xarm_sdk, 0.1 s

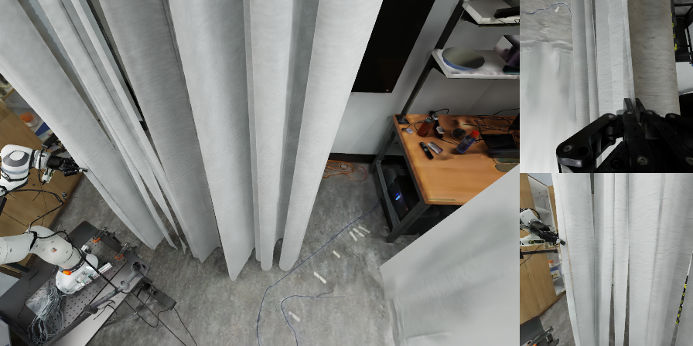R 377 152 1239, 47 -72 -51, 84 55 0, 7. Camera 111 -1111 2391, 51 30 -81, 50 -87 0
arm.set_servo_cartesian([377.2, 152.1, 1238.9, -179.6, 59.4, 123.4])
arm.set_gripper_position(67)

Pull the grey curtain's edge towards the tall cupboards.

arm.set_servo_cartesian([374.8, 155.4, 1240.8, -179.6, 59.9, 123.1])
arm.set_gripper_position(2)
